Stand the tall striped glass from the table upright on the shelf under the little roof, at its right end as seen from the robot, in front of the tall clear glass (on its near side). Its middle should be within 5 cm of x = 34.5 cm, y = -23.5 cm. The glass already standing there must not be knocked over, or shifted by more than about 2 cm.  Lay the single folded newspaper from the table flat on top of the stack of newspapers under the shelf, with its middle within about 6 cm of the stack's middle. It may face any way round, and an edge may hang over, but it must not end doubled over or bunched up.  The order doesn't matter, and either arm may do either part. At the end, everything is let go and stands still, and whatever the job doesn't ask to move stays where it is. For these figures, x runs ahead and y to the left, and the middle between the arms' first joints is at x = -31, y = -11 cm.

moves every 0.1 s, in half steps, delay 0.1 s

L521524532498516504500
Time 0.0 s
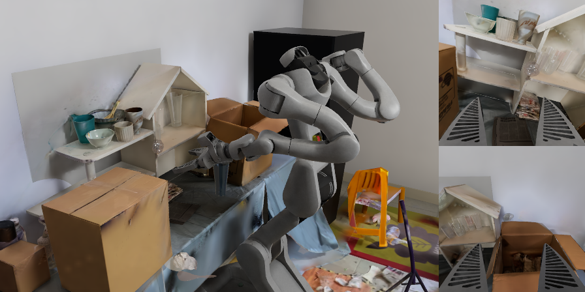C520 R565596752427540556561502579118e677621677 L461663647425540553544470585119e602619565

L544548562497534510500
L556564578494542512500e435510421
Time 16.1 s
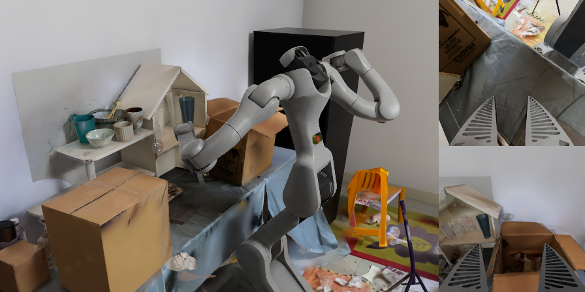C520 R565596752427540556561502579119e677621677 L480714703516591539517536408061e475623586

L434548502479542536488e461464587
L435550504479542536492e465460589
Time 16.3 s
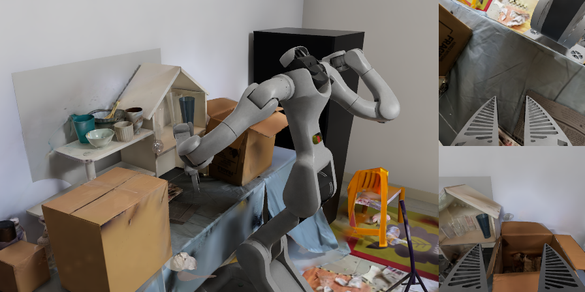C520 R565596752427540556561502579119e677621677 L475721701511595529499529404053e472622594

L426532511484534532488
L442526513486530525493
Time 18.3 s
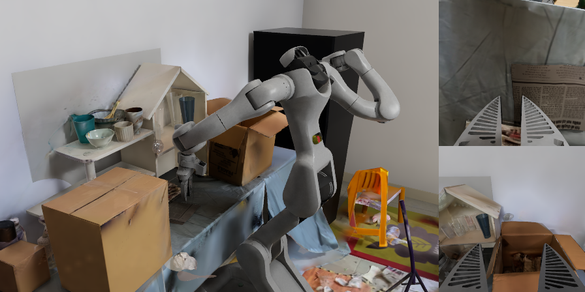C520 R565596752427540556561502579119e677621677 L462733702494599513466511407039e467614613

L483502508
L485500506
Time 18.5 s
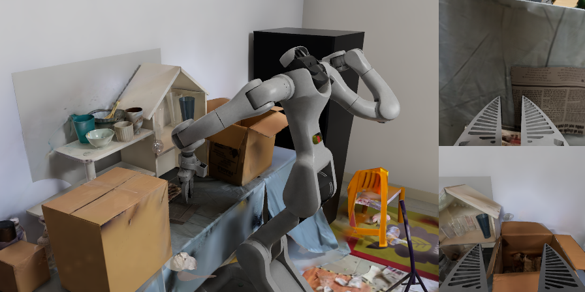C520 R565596752427540556561502579119e677621677 L462734702494599513466511407039e467613615

L494504502
L497504502
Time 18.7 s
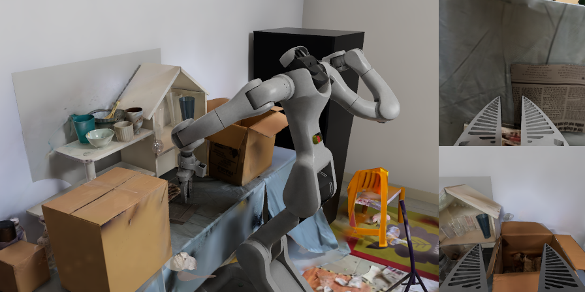C520 R565596752427540556561502579119e677621677 L461735702494599514466511407039e466612615

L497506500e494486509
L497506500e494482509
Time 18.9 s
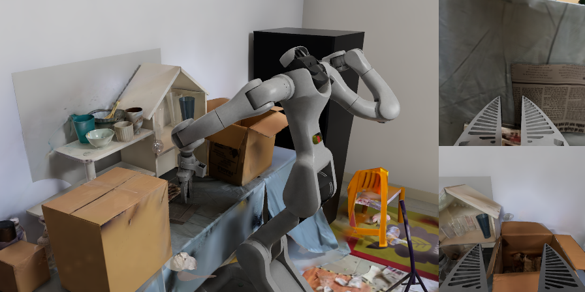C520 R565596752427540556561502579119e677621677 L462735702494599513466511407039e466612616

L488496507
L491498504
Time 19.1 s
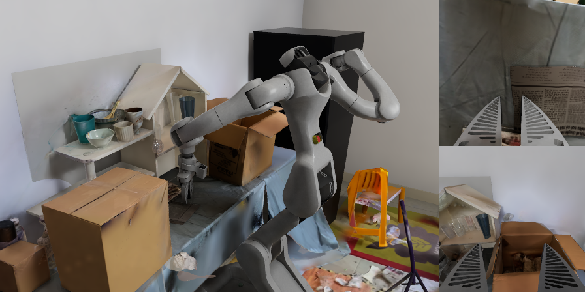C520 R565596752427540556561502579119e677621677 L462736702494599513466511407039e466611617

L496504501
L497506500
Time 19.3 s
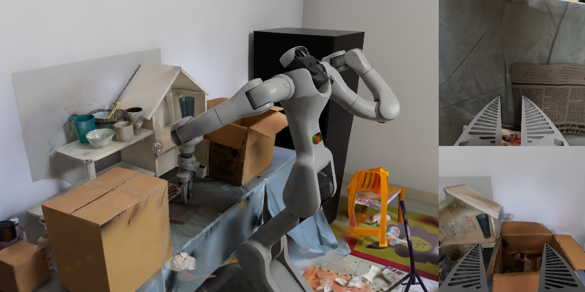C520 R565596752427540556561502579119e677621677 L461736703494599514466511407039e466610617

L497506500
L497508500e496488508
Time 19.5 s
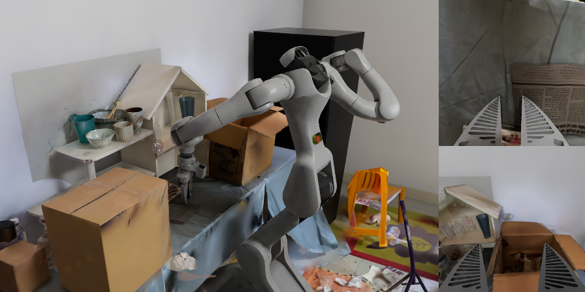C520 R565596752427540556561502579119e677621677 L461736703494599514466511407039e466610617

L497508500e497488510
L500500500
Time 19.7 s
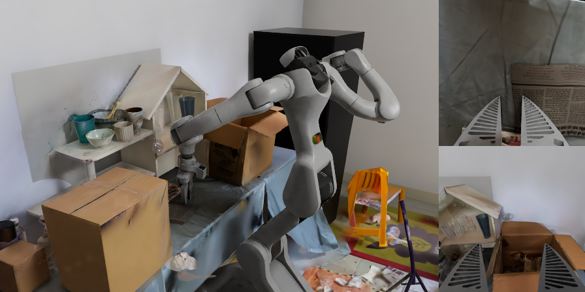C520 R565596752427540556561502579119e677621677 L462737703494599514466511407039e466610618

L500500500
L499498498
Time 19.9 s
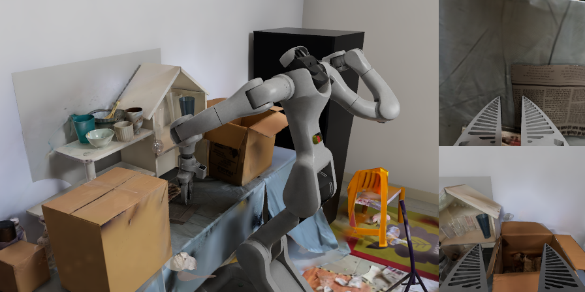C520 R565596752427540556561502579119e677621677 L462737703494599514466511407039e466609618

hold
hold
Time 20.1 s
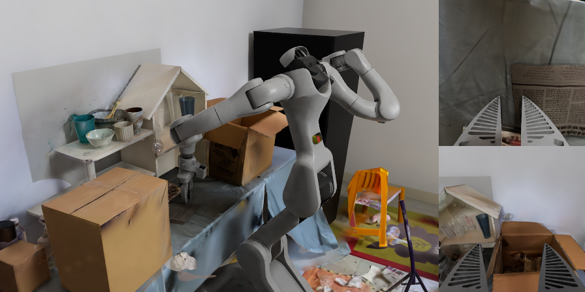C520 R565596752427540556561502579119e677621677 L462737703494599514466511407039e466609618

L498502497500500500480
L498506497500500500480
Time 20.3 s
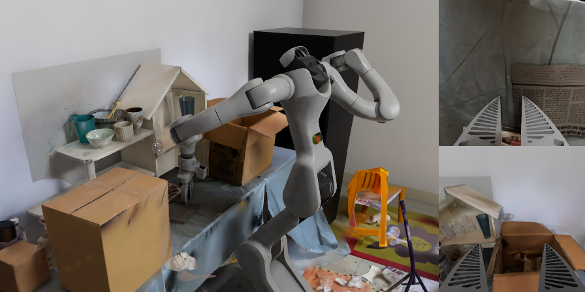C520 R565596752427540556561502579119e677621677 L462737703494599514466511407034e465609618

L499506498500500500471
L499506498500500500483
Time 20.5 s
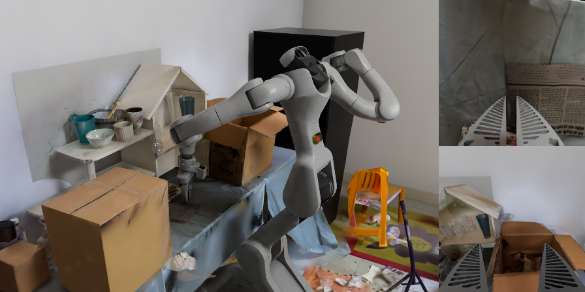C520 R565596752427540556561502579119e677621677 L462737703494599514466511407012e465609618

L500504500500502500493
L502504499500502500493e499494508
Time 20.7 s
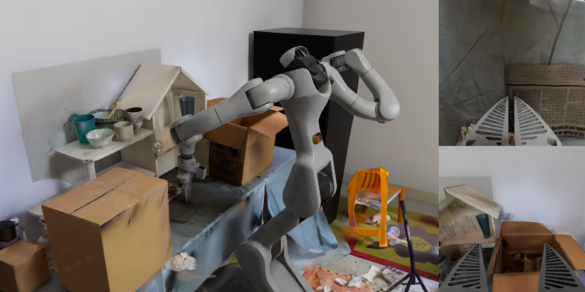C520 R565596752427540556561502579119e677621677 L461737703494599514466511406008e465609618

L500502500498502501493
hold
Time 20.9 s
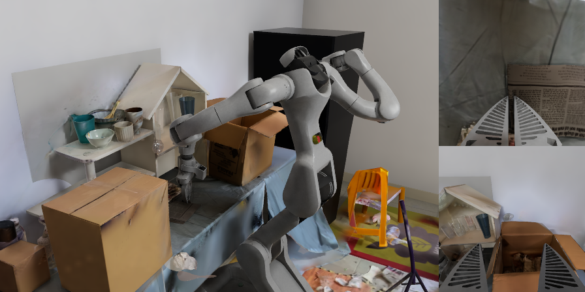C520 R565596752427540556561502579119e677621677 L462738703494599514466511407008e465608619

hold
hold
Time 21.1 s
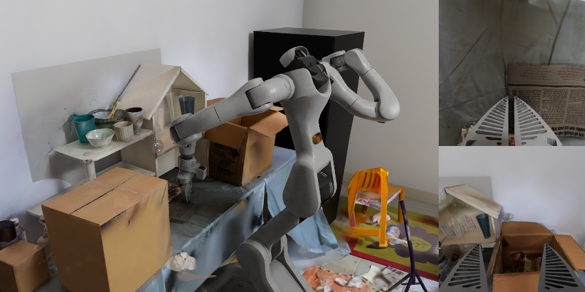C520 R565596752427540556561502579119e677621677 L462738703494599514465511407008e465608619

hold
L517482500512478503493
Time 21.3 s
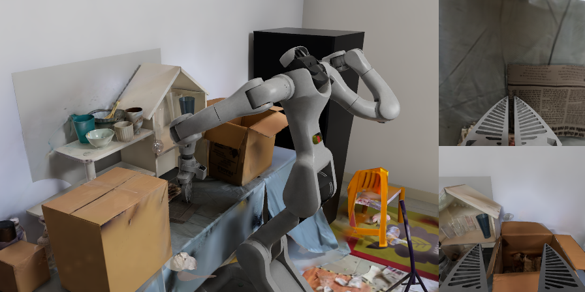C520 R565596752427540556561502579119e677621677 L462738703494599514465511407008e465608618

L534462502523458508493
L532460496526450508493
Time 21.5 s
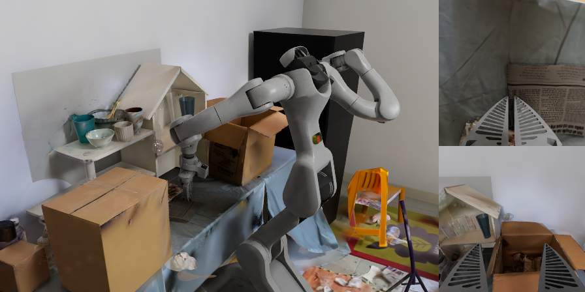C520 R565596752427540556561502579119e677621677 L463734704490598519474516405008e465609614

L522462499528450507493
L512462503529452508493
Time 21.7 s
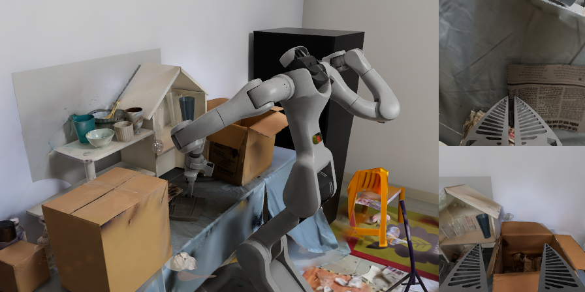C520 R565596752427540556561502579119e677621677 L466730705483595526491525404008e466612606

L514462505527452510493
L512464509529450508493
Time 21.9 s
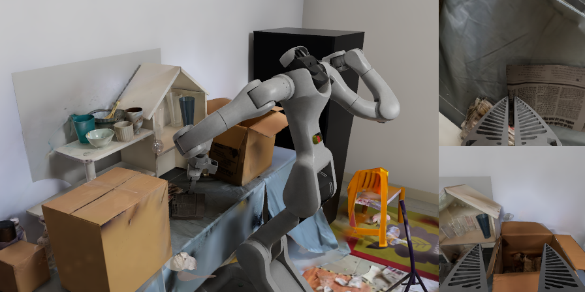C520 R565596752427540556561502579119e677621677 L466726705475591532506534406008e468616602

L510466513529450508493
L503472518528452507493e528552534
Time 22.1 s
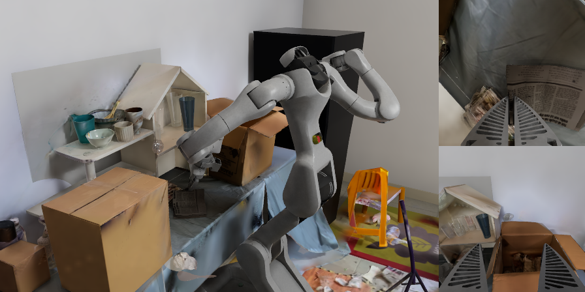C520 R565596752427540556561502579119e677621677 L465721707465587535521544413008e470621601

L500476520529452506493e533554548
L477476530532452509493
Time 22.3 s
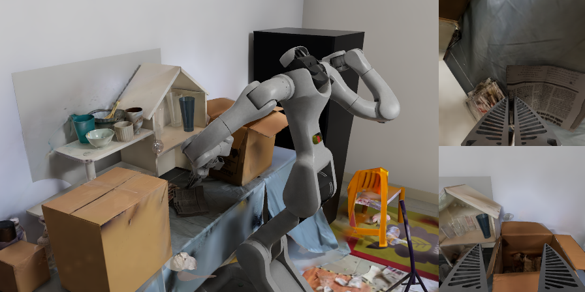C520 R565596752427540556561502579119e677621677 L464719708456582537534553422008e474627605

L469488528529452508493
L460496530529452508493
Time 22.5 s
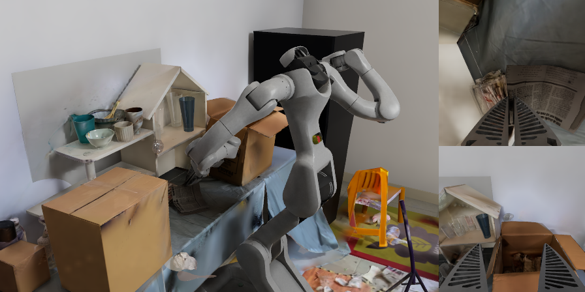C520 R565596752427540556561502579119e677621677 L461717710447577537544562435008e478632610

L454496535530450507493e606596531
L459514528525458506493
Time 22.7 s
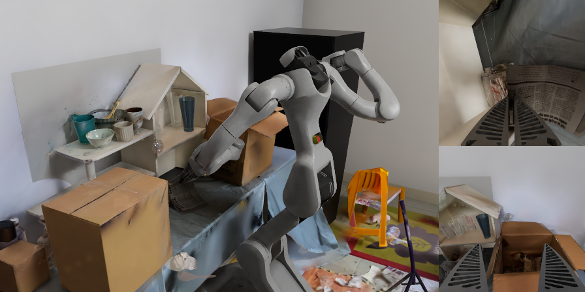C520 R565596752427540556561502579119e677621677 L453713714437570535551571451008e485639614

L472532529518468504493
L454524542511484504493
